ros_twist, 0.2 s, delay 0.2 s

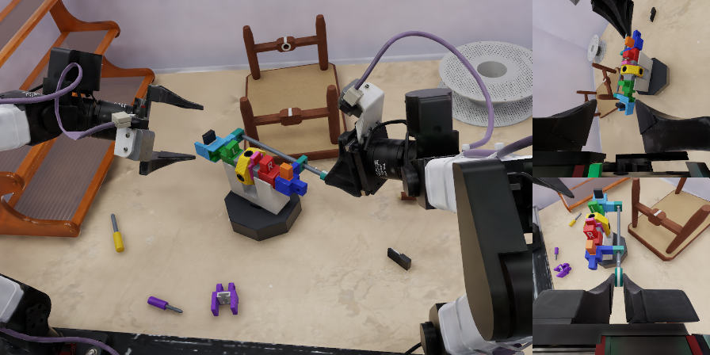R 281 -138 123, 44 84 -33, 85 -50 -14, 16. L 304 86 196, 16 -91 -39, -64 21 -74, 77. Camera -250 -196 701, 65 21 -73, 14 -98 -16

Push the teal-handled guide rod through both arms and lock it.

right_twist: {linear: {x: 0.007, y: 0.011, z: 0.001}, angular: {x: 0.00, y: 0.05, z: 0.06}}
right_gripper: {position: 0.000}
left_twist: {linear: {x: 0.000, y: 0.000, z: 0.000}, angular: {x: 0.00, y: 0.00, z: 0.00}}
left_gripper: {position: 0.077}
